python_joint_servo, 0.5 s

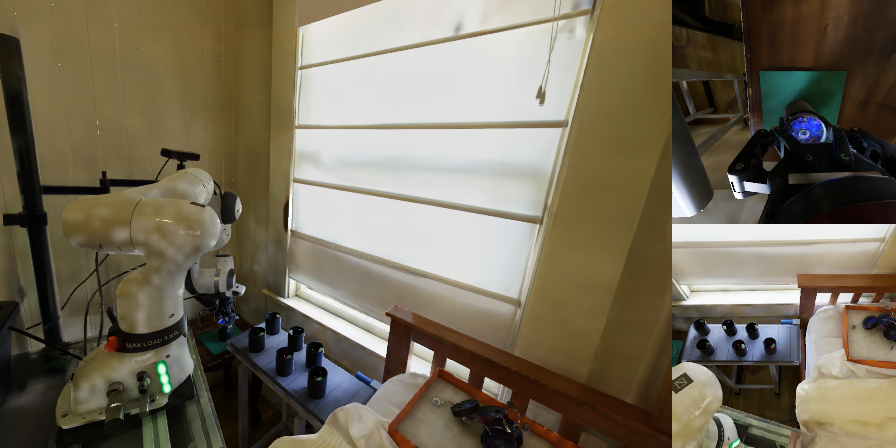R joints 62 79 0 -83 -6 161 55, 270 547 -215, 0 -1 -100, -25 97 -1, 62. Camera -13 -613 556, 59 78 -22, 81 -58 7
arm.servo_j([1.083, 1.376, 0.007, -1.450, -0.102, 2.801, 0.956])
arm.gripper.move(0.062)

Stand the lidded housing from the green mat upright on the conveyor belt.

arm.servo_j([1.071, 1.379, 0.015, -1.446, -0.103, 2.803, 0.948])
arm.gripper.move(0.021)
